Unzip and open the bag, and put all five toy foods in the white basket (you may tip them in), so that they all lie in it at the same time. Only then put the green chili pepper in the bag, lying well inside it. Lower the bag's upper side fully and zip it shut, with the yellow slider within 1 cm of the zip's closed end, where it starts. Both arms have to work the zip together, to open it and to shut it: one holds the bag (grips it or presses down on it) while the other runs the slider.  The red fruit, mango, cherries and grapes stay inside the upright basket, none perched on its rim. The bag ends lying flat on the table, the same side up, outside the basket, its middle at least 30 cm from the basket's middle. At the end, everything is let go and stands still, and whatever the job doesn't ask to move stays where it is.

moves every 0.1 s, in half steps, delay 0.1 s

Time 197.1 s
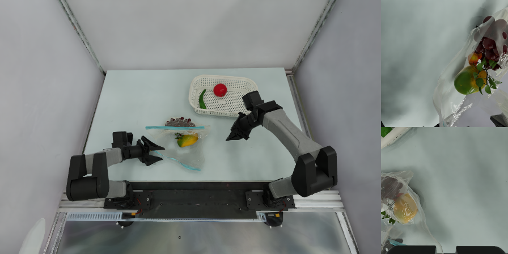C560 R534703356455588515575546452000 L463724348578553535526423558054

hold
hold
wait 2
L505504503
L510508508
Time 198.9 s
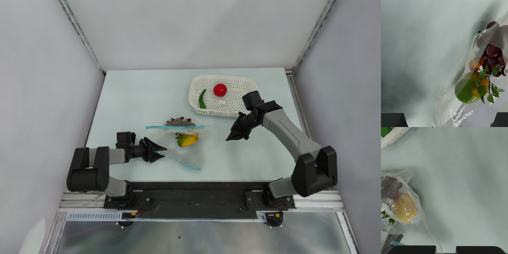C560 R534703356455588515575546452000 L465727351577552537524423559030

L502500502500500500471
L500500502500500500471
hold
hold
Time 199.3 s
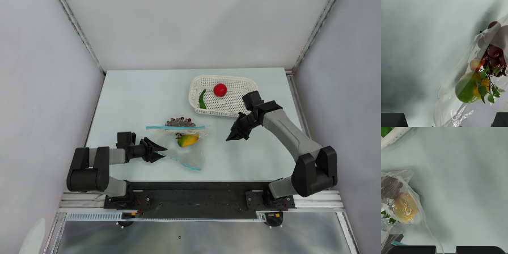C560 R534703356455588515575546452000 L466727351577553537524423560030

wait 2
R507472513 L500474500
R514444526 L500450498
R518422539 L499424504
R522418546507498503500 L501402522516502497490
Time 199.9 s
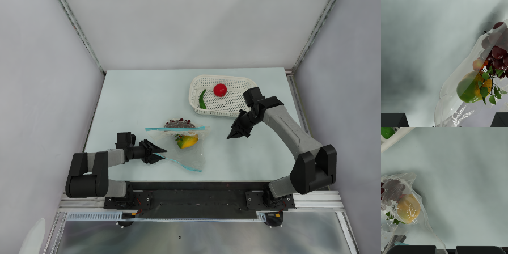C560 R535696359456589514574545451000 L465725347576557533525429566029

R519430549508496500500 L512390547527504492490
R517442554510494498500 L523386561534506489490
R513462563517494494500 L533400569534508487490
R514478568524492489500 L538412572534508485490
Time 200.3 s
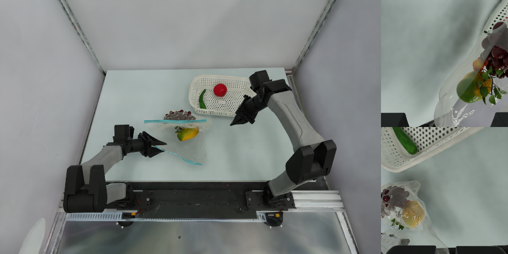C560 R537684368456588519575548454000 L468712355577552538525421557029

R515492554524494487500 L533430560525508484490
R517498562527494484500 L533442559521506485490
R517500570529496482500 L536444566523506485490
R516500566525496482500 L531446561523506485490
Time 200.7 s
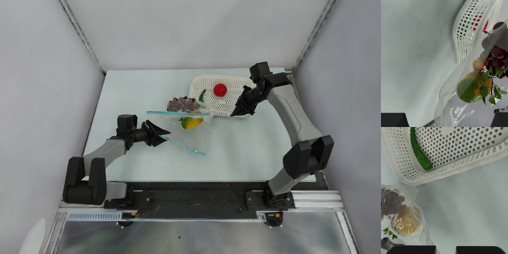C560 R538682378459586530578550463000 L473706366580542543522413544029

R515502562525496482500 L531450567523506485490
R515502562525496482500 L531456571523506485490
R514500565527496482500 L533458571524508487490
R514500554521496483500 L530462563522506487490
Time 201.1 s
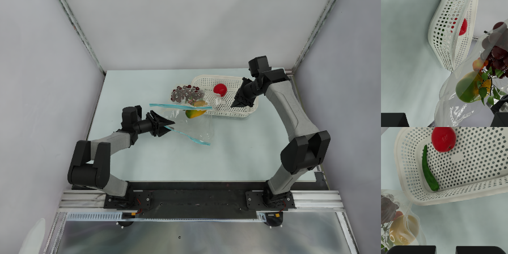C560 R539682388463584541581550471000 L477703377582532546518407533029

R513502544517496484500 L525466552520506490490
R512502536516496487500 L520470545516504490490
R511502530514496489500 L516472537514504491490
R507502525510498490500 L515470534515504493490
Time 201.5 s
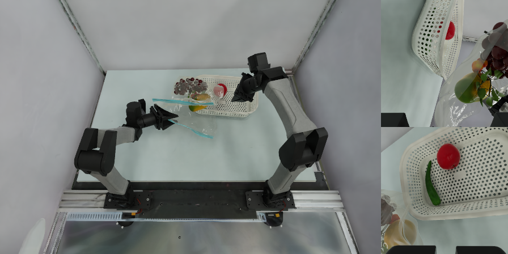C560 R540681393467582547584548475000 L480702384584526548515405527029

R506502521508498490500 L512472530513504493490
R506502521508498490500 L512472526513504493490
R504500520509498492500 L512472526513504495490
R504500520509498492500 L511472524513504495490
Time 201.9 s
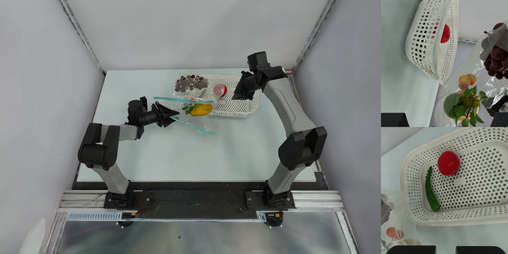C560 R541681396468581549585547477000 L481702387584523548513404524029

R502500518507498492500 L512470526513504495490
R501502514505498495500 L508470521511504496490
R500502510503498495500 L507472515511504496490
R501502506503498495500 L506472509511504496490
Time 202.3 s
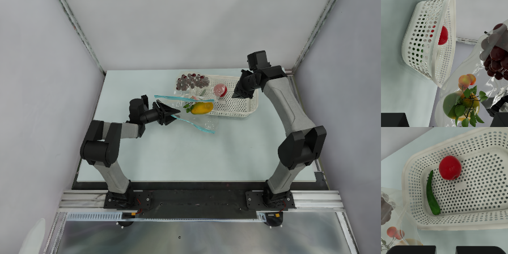C560 R541681398469580551586547479000 L482702390585522549512403522029

R501504506 L506472509509504496490
R501502506 L506474507507504496490
R501504506 L506474507507504496490
R501502504 L503478505507504496490
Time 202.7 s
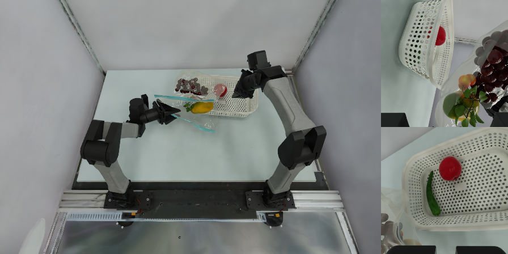C560 R541681398470580551586546479000 L483701391585520549512403520029

R498502502 L502484502505504497490
L502492498
L501498496
hold
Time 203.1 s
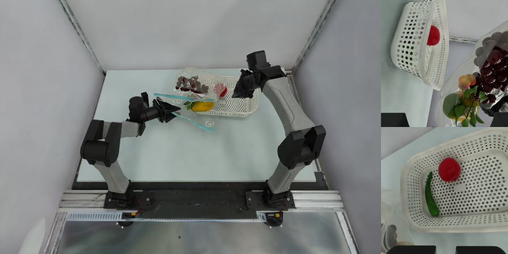C560 R541682398470580552587545480000 L483699391586518548511402518029

hold
hold
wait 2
R516496525 L517498523500498502490
R531492551500498500500 L534496546503498504490
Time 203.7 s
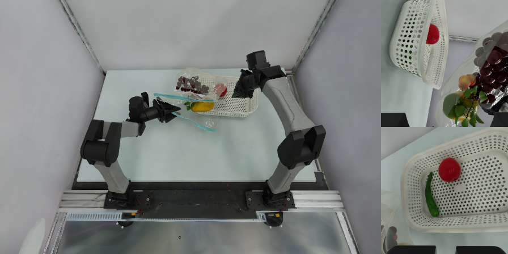C560 R541681399470580552587545480000 L483699391586518548510402518029

R545492566 L548492563505498503490
R545498550 L535496552503494504490
R546498545502498502500 L534500556503492504490
R546494545505494505500 L538502564505490505490
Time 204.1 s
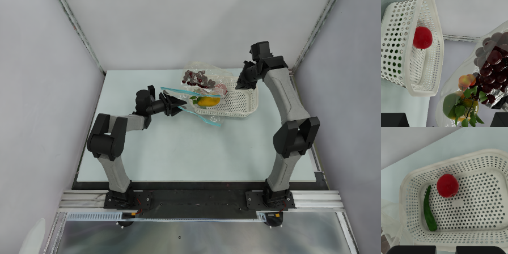C560 R546680410472580553588544481000 L491697399587516546511402514029

R554492552507496505500 L546502572507490505490
R559494557507496505500 L548500574509490504490
R557498556507494505500 L547500576511490504490
R547498547507494505500 L541502569509490504490
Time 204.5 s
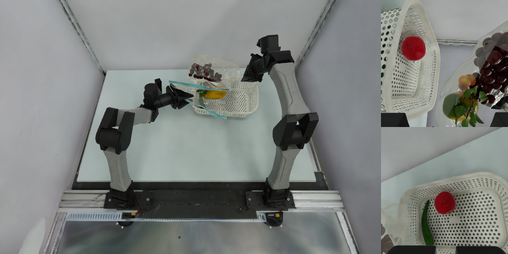C560 R554678422470575559587546485000 L500695410587514548511401508029

R546496545509494502500 L541504569511490504490
R549494549511494504500 L544504573515490505490
R543494540509494504500 L538506564513490505490
R547496541511494502500 L540506565515490505490
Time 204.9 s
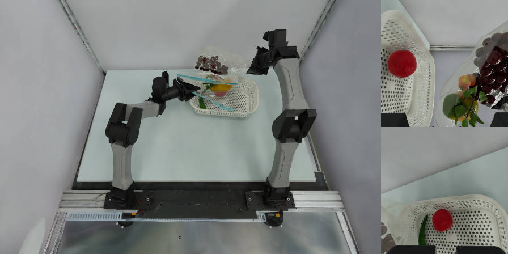C560 R561676431469570564587547490000 L508695421586510550511401501029

R549494547515494501500 L542504571519490504490
R538496535511494502500 L533506559515490503490
R539496541517494503500 L535508558519488502490
R540492547523492501500 L538508564525488501490
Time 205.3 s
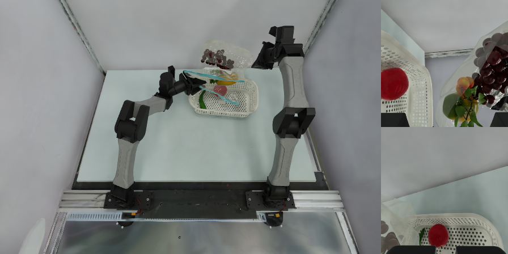C560 R567675439468564570588547496000 L514695429585506552511401493029

R533494532517494503500 L530506555523488501490
R534504524510494500500 L527506551525486503490
R530504524510496498500 L525502550527486502490
R528502527511494496500 L525500552529486500490
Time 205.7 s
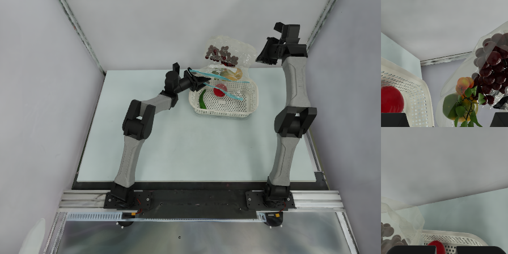C560 R571672445468556576589546503000 L520695437584498554511403480029

R522504518505496497500 L520500537521488502490
R519504512505496497500 L519500531518488500490
R519504510505498497500 L516498529518488500490
R516504509 L518500527518490500490
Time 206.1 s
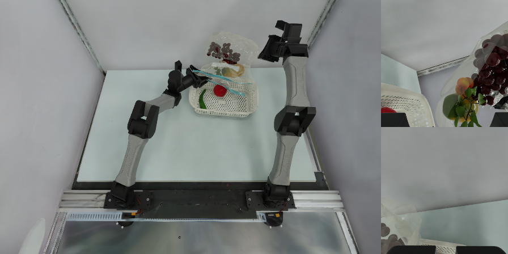C560 R573670449469552580590542507000 L522695442582491557510405470029

R517510505500500498500 L517502523517490503490
R517510505500500498500 L517504521515490503490
R515510505502500498500 L517504521515490501490
R516508507 L517502521515490501490
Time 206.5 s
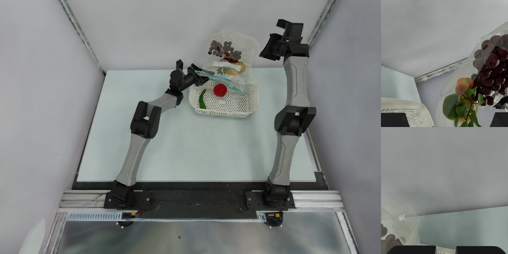C560 R575669450471550581591540508000 L524694445581487557510407464029

R513512503500500500500 L514504518513492501490
R510516500 L513508512509494502490
R508518498 L510508508505494503490
R507520494492500502500 L507510505503494504490
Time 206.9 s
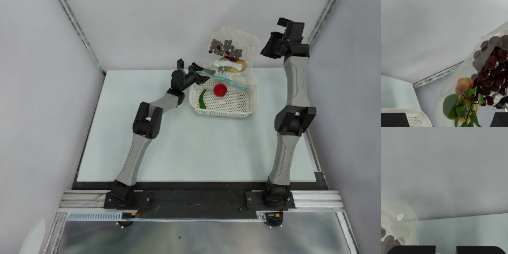C560 R576668452471548583592538509000 L525694446580484558510409460029

R507520494492500502500 L507508505503494504490
R507520494494500501500 L509510504503494504490
R505518497 L507508505
R503518495494500501500 L507508505
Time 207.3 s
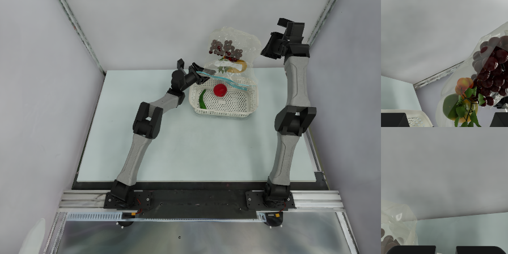C560 R577670452472549582592538508000 L525694447580484558512410459029

R501506494 L505504503
R497502495
R497502495 L498502502
R495500497 L496500503
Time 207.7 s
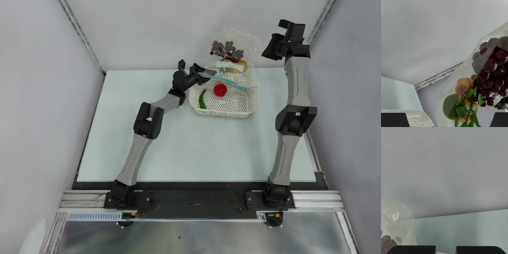C560 R578671451473550582592539507000 L526695447579484559513410458029

R495500497 L496500503
R495496497
R495496497
R495496497
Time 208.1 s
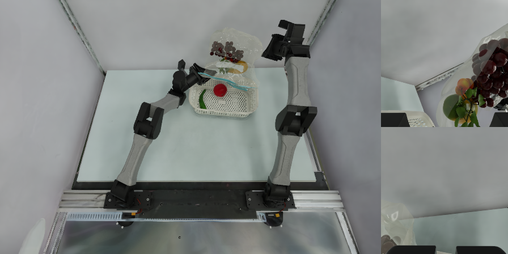C560 R578671451473551582592539507000 L526695447579484559513410458029

R495496497
R496494499
R496492499
R496492499
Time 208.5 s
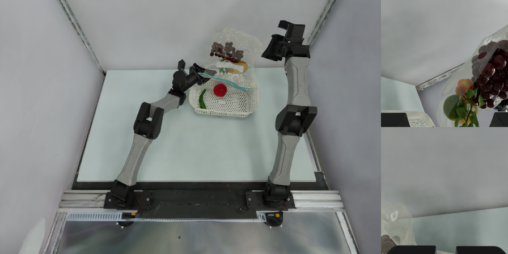C560 R578672451473552581592539506000 L526695447579484560513410459028

R496490501
R496490501
R496490501
R496490501
R491478504510498498500 L496488503512498499490
R483468508516498497500 L491478508522492499490
R484462503519500494500 L489468508533490501490
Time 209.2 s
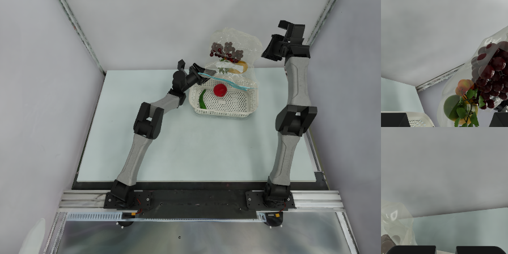C560 R577671452471548583592539510000 L526693447578481560513411455028

R492460493517504492500 L490470510535486503490
R500458490517506492500 L494472509538486504490
R504462491519508494500 L496474511538484506490
R509474492517510494500 L498478511539484508490
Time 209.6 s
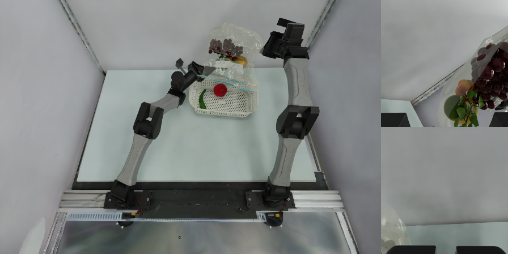C560 R575666452470541586592537514000 L524688448575472560515419443028

R512480491516510497500 L500482510539484508490
R516484490514510499500 L504484507539482510490
R520486490515510503500 L509486502537482511490
R528488488515506505500 L516484497537482513490
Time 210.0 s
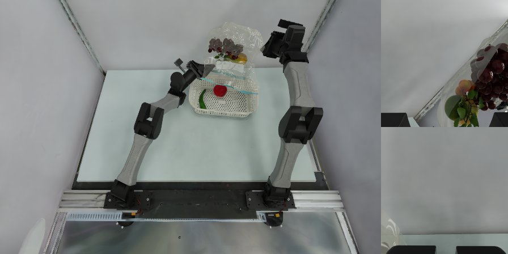C560 R575664452471532590592534517000 L523684449572463559522432430028

R536488484516504509500 L525484491537482513490
R537492480515498513500 L531484483536482515490
R536494478513496514500 L533486481534482515490
R530494479511496512500 L529490482528486515490
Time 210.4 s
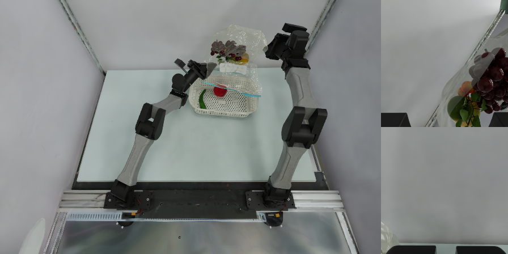C560 R580663452469521593591534523000 L526680448569456557532448421028

R523492481508496511500 L523494483521488512490
R521490483508496511500 L519494484519488510490
R519486482508496511500 L517494482517490511490
R521486481508498511500 L519492482517490511490
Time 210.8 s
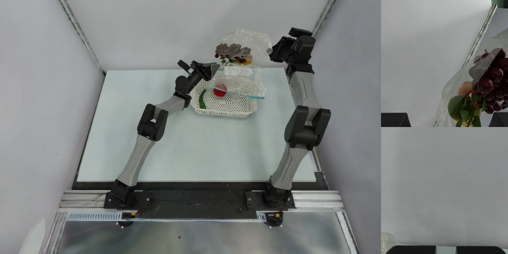C560 R583664451464515592589537528000 L529680446568454557538456419028

R521486481508498511500 L518486480517490511490
R517484484506500509500 L514480481516494509490
R515482485503502505500 L511480483512496508490
R512478487503504505500 L507476484509498504490
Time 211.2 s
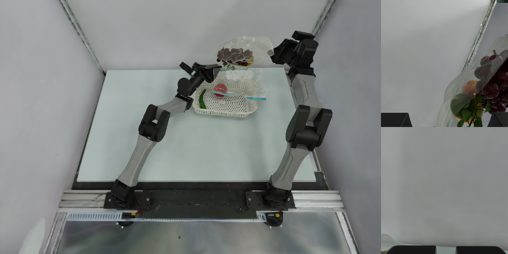C560 R584665450461513591587539531000 L530682446567453558543460419026

R514478489503506504500 L505476485509500504490
R514478491503506504500 L506476482509500504490
R514478491505506503500 L506478482507500505490
R512478491504506501500 L507478486507500503490
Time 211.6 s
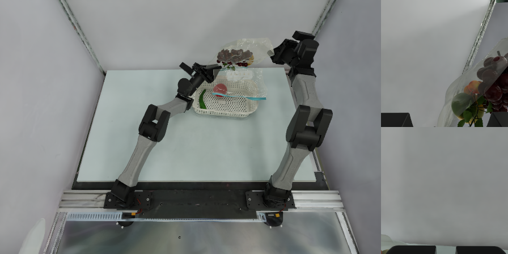C560 R584665449461512591586540532000 L530681446566453559544461419025

R513482495504506501500 L506478489507502503490
R510490498 L504486491
R509500502 L503496495
R507508505 L503504495
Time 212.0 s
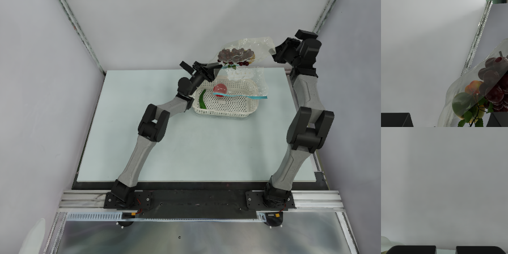C560 R584661448461509592586540532000 L530678445566452558545464418025

R507508505 L503506495
R507508505 L504506497
R505508503 L504506497
R505506503 L504504497
R505506503 L504506497
R503506504 L504504497
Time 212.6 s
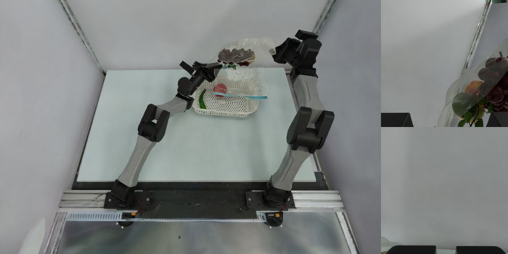C560 R584662448462510592586540532000 L530678445566452558545464418025

R503506504 L504504497
R503506504 L504504497
R503504504 L504504497
R502504502 L504504497
R502504502 L504504497
R500504502 L502504498
R500504502 L502504498
R500504502
R500504502
R500504502
R498504502
R498504502
R510508481496494501500
R522512461492486500500
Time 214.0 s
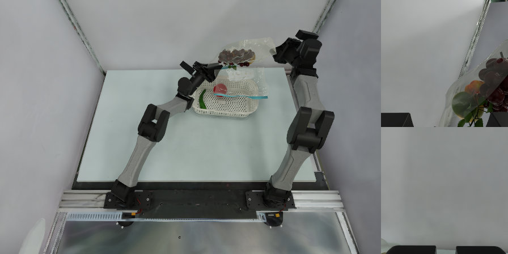C560 R585662448463510592586540531000 L531678444567452557544465418025

R533514434489480498500
R529504414489476498500 L494498509497494496490
R499486400495470495500 L487494517497490495478
R473470393499466494500 L480492523496486493479
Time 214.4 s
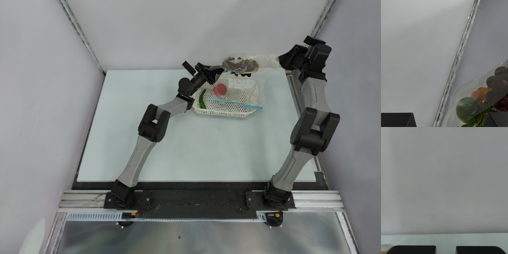C560 R594669439459520589585545529000 L534679440573454551539467414022

R463462420505470495500 L477492525496486493479
R443458434505472495500 L479494525496486493479
R428464440499474496500 L482494520497490495490
R432472447497478496500 L487496515499492496490
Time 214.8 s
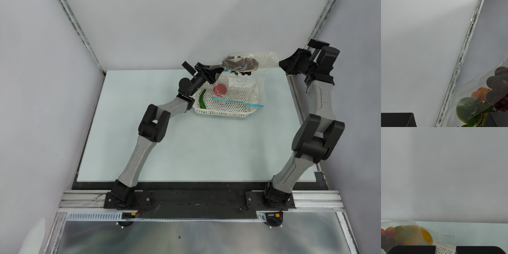C560 R590665429451522584582545536000 L533679442570453554542465416022

R415468455508478498500 L486492511508498500490
R399468456515478501500 L480488512517500503490
R375470451515474505500 L473486516524500507490
R369470452516468509500 L475484518532500508490
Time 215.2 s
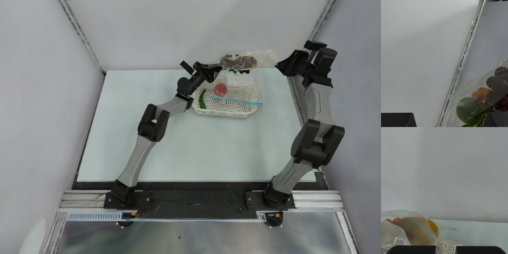C560 R585662427453518586584537539000 L529676443570450551540469414022

R368476454515462511500 L479492519535498511490
R386492453515464515500 L493500514535496513490
R399502448518466517500 L504504509538496515490
R411504437518466519500 L514502499540496516490
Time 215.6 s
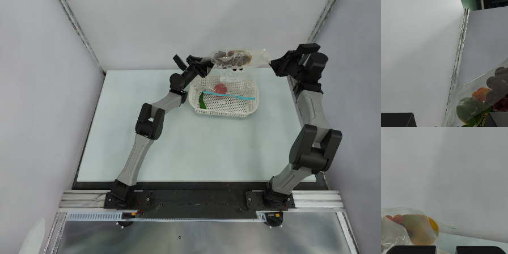C560 R579660426452503588584529545000 L523669446572444541540485409022

R418504429518464519500 L518498490540494516490
R423502426518460517500 L523494481541492518490
R429502425513458516500 L528496476538490516490
R432502429507456513500 L528500480532490516490
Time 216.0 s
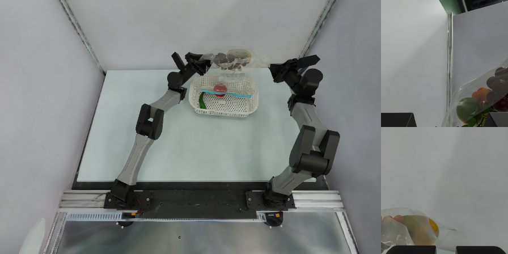C560 R578661422453485587583525550000 L523665443574440531539501408022

R433498432504456509500 L529500482530488516490
R434496438503456505500 L529498482528486515490
R433496443503456504500 L525500484528484515490
R431502445502456502500 L526506488524484515490
